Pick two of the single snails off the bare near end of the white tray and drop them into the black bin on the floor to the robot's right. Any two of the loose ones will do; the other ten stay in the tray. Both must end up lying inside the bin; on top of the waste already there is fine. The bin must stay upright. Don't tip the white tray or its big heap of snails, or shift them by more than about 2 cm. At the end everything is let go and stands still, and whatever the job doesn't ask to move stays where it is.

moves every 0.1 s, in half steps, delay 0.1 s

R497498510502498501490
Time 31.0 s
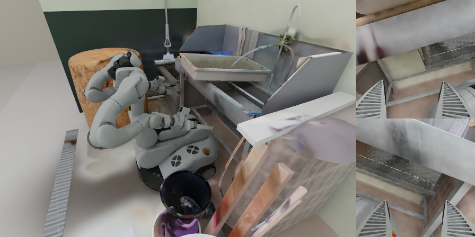C535 R542672478587537533546466418118e413619387 L496668598588535533524527407119e349635524

R495496521505496504490
R488490548511490505482
R485484565515486506488e499526512
R476476591520480510482e507536510
R470472607523476512489
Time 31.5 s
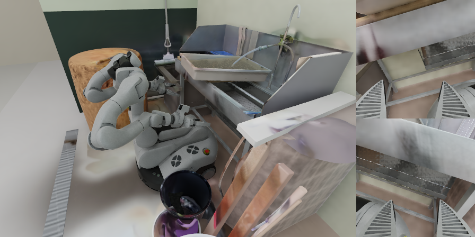C535 R538671489582539543554476419093e415622388 L496668598588535533524527407119e349635524

R465464620523472509483
R461460625523468509489
R453454626521466508482
R452450621518466506489
R444446618514464501483
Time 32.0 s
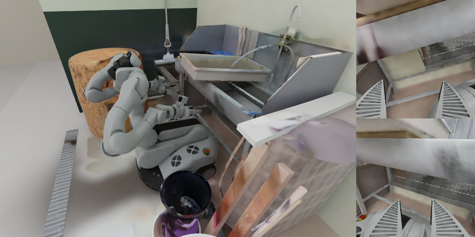C535 R527664518563535569574498433063e427632389 L496668598588535533524527407119e349635524

R443440617512462497489e619530500
R439434611509460494482e638520501
R442428604507460487489
R446418595504458481492
R452406586502458477500
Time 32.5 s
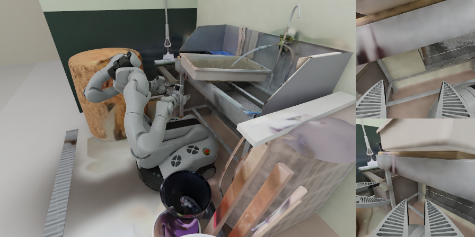C535 R511649546536527589593502462036e457638390 L496668598588535533524527407119e349635524

R466396567501462471500
R477388552500464466500
R483392540498468469500
R496390529499474467500e611476555
R505386521499478467500e599486564
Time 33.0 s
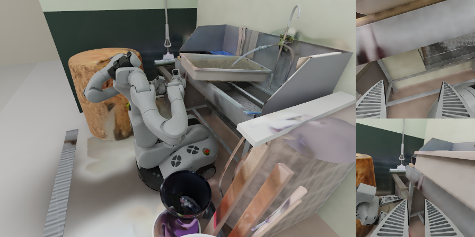C535 R500626561510523597598483494035e491630398 L496668598588535533524527407119e349635524

R503382517499478470500
R512380514498478472500
R519384511497480473500e592436567
R533388512490480480500e597426585
R539396514484480488500
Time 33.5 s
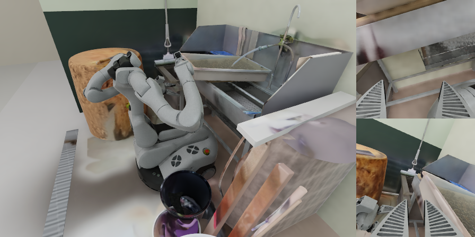C535 R501602564495528596592465515035e513619414 L496668598588535533524527407119e349635524

R567402514476486500500
R582416510467490511500
R585436505464500519500
R579452500462508525500
R567476496461514523500e507374562
